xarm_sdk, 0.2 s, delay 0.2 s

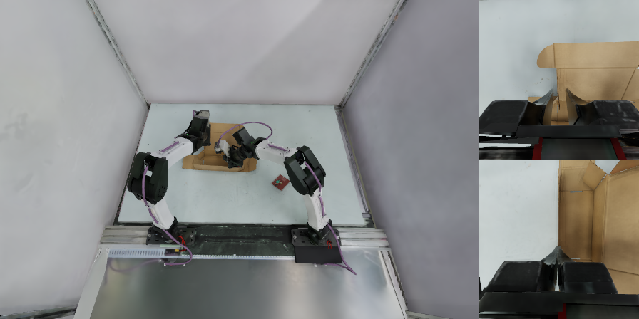R 322 68 55, 0 70 -71, 100 -4 -5, 1. L 448 193 104, 74 -1 -67, -4 -100 -3, 26. Camera -179 2 985, 50 2 -87, 1 -100 -1
right.set_servo_cartesian([322.1, 68.1, 54.5, -176.2, -44.6, 84.9])
right.set_gripper_position(12)
left.set_servo_cartesian([447.6, 192.5, 104.0, -177.0, -47.8, -4.4])
left.set_gripper_position(253)

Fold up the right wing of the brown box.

right.set_servo_cartesian([325.0, 67.2, 54.7, -179.0, -44.2, 86.9])
right.set_gripper_position(0)
left.set_servo_cartesian([449.5, 192.5, 106.2, -176.9, -48.3, -4.3])
